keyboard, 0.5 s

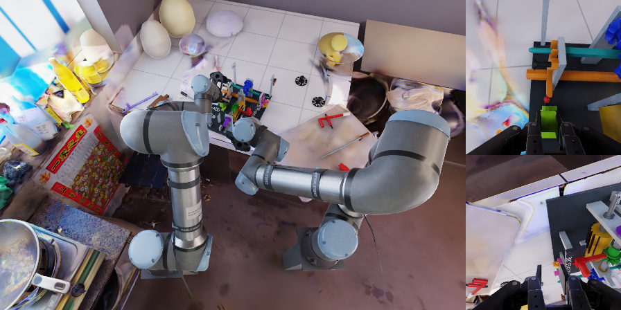R 85 916 628, 21 78 59, -82 -19 54, 29. L -77 1013 848, 22 87 44, 91 -2 -42, 21. Camera 1068, -2 89 47, 100 2 0

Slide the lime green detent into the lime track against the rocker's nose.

L> d4 s2 x21
